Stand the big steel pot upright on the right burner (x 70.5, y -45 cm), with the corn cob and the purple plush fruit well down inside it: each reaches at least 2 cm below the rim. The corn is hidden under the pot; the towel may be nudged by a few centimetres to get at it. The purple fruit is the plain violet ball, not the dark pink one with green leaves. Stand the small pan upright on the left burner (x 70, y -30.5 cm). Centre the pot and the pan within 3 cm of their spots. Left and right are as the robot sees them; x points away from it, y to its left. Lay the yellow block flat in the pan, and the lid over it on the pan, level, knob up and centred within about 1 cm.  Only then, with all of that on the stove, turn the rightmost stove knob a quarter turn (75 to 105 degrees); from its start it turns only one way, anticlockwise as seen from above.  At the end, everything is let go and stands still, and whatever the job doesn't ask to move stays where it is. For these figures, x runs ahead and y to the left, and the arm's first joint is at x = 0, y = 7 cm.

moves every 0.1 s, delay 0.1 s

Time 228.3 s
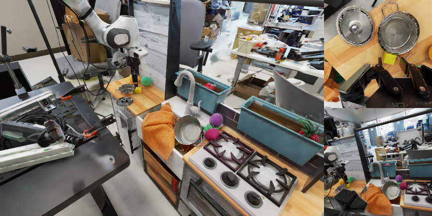C536 R468613466501600500487500599046e402475399

R511504508500517502500
R511504508500517502500
R511504508500517501500
R509504508500513501500
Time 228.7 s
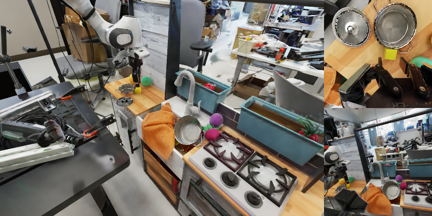C536 R471613466501600500504500600046e402477399

R506503508500508501500
R503503508500505502500
R501503508500503502500
R501503507500503502500
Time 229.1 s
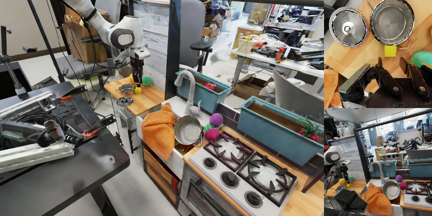C536 R472613466502600500511500599046e403478399

R501502507
R502502507
R501501506
R501501504
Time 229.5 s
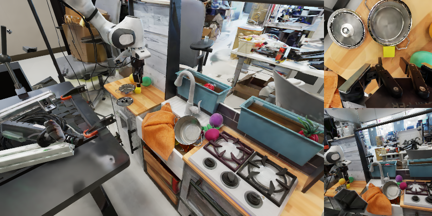C536 R472614467500600500513500599046e403480400

hold
hold
hold
hold
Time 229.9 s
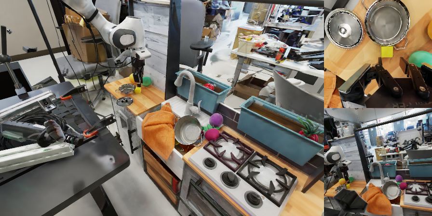C536 R473614468500600500513500599046e403481400

R499499499
R499499499
R499499499
R499499498
R499499498
R499499498
R499499498
R499499498
R499499498
R499499498
R499499498
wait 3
R499498500
R499498501
hold
hold
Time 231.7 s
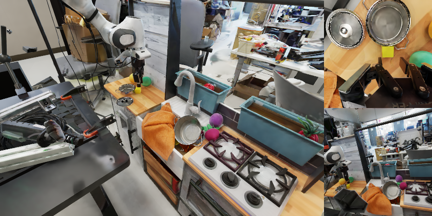C536 R473614467500600500513500599046e403481400

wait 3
R501509500501499500500
R501515500501498500500
R501517501
R502521503
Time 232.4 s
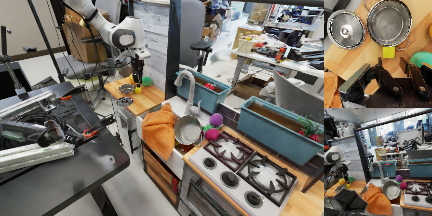C536 R472615467500600500514500599046e403481400

R503522504
R504521505
R505517506502497499500
R506516508502497500500
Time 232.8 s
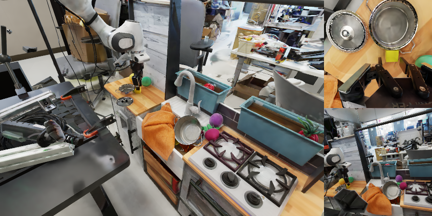C536 R471618466500600499513501599046e403482400

R506516509502498500500
R506517509
R507518509
R507516510502498500500
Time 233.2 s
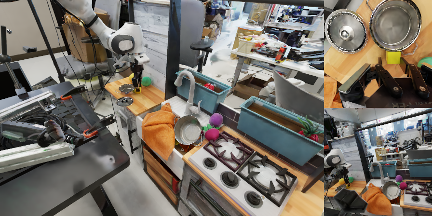C536 R471620465500600498513502599046e403484400

R507513510502498500500
R507511510503498500500
R507509510503498500500
R507509509
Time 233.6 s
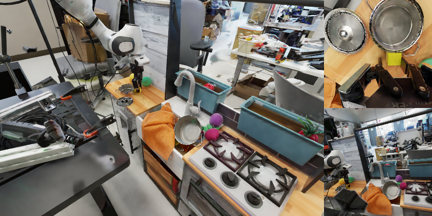C536 R471622465500600498513502599046e403486400

R507509509
R506508509
R505505508
R503502507
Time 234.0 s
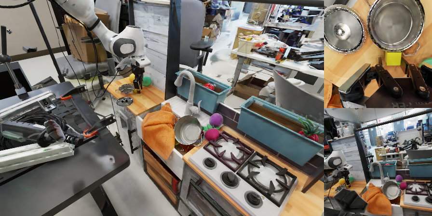C536 R472624466500600500512500599046e404487400

R501499505
R499498503
R499498500
R499499498
